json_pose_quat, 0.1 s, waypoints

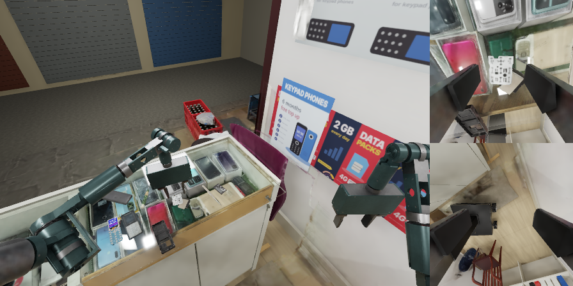R 469 -430 102, -2 -2 -100, -1 -100 2, 80. L 637 159 42, 3 -7 -100, 31 -95 7, 55. Base. Camera 103 -2 694, 80 1 -60, 0 -100 0
{"right": {"position": [0.469, -0.430, 0.102], "rotation": [0.010, 1.000, -0.004, -0.008], "gripper": 0.080}, "left": {"position": [0.637, 0.159, 0.042], "rotation": [0.034, 0.987, 0.158, 0.008], "gripper": 0.055}, "base": [0.000, 0.000, 0.000]}

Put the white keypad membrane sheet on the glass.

{"right": {"rotation": [0.010, 1.000, -0.004, -0.009]}, "left": {"position": [0.635, 0.158, 0.037], "gripper": 0.056}}
